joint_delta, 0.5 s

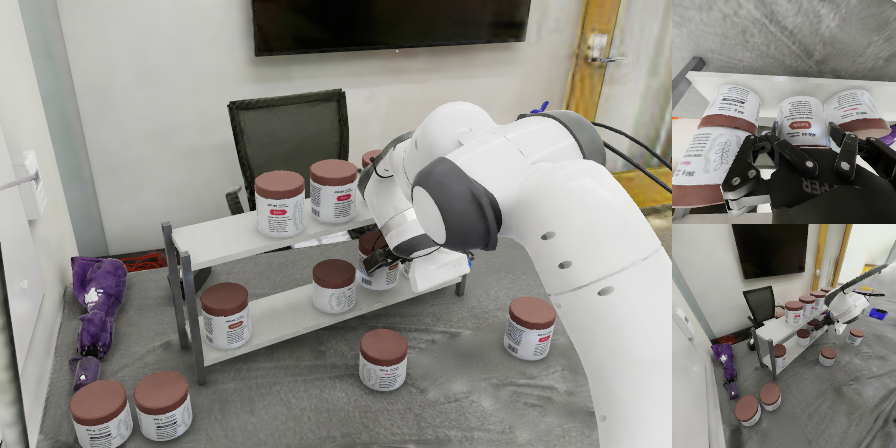R joints 22 44 -23 -98 92 162 -90, 773 5 134, 61 17 -77, -25 97 1, 86. Camera -259 433 843, 84 -26 -48, -29 -96 0

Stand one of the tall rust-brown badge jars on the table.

R501489498490503502488460
